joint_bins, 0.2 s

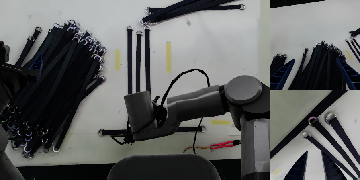R joints -70 -26 92 -100 130 -81 50, 280 -57 39, 14 -13 -98, 66 75 -1, 32. L joints -6 14 33 -126 -137 -83 -63, 431 321 250, 78 -22 -59, -25 -97 2, 102. Camera 144 8 1172, 18 -1 -98, -4 -100 0

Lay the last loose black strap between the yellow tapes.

134 134 124 128 122 116 186 90 128 128 128 128 128 128 128 255
